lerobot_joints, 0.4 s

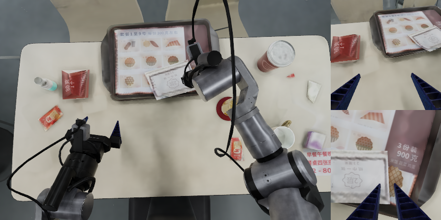R joints -53 -18 29 -61 -32 73 -78, 507 -105 43, 32 13 -94, 35 -94 -1, 28. L joints 26 10 -5 -133 14 46 95, 335 214 106, 79 -13 -60, -13 -99 5, 103. Camera 299 2 860, 10 0 -100, 0 -100 0
{"right_j1.pos": -52.8, "right_j2.pos": -17.5, "right_j3.pos": 29.5, "right_j4.pos": -61.4, "right_j5.pos": -31.9, "right_j6.pos": 73.4, "right_j7.pos": -78.4, "right_grip.pos": 28, "left_j1.pos": 26.3, "left_j2.pos": 9.8, "left_j3.pos": -5.5, "left_j4.pos": -132.7, "left_j5.pos": 14.2, "left_j6.pos": 46.4, "left_j7.pos": 94.8, "left_grip.pos": 100}

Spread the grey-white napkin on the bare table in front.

{"right_j1.pos": -52.8, "right_j2.pos": -16.9, "right_j3.pos": 29.7, "right_j4.pos": -59.3, "right_j5.pos": -31.7, "right_j6.pos": 71.7, "right_j7.pos": -79.1, "right_grip.pos": 27, "left_j1.pos": 26.3, "left_j2.pos": 9.8, "left_j3.pos": -5.5, "left_j4.pos": -132.7, "left_j5.pos": 14.2, "left_j6.pos": 46.4, "left_j7.pos": 94.8, "left_grip.pos": 100}
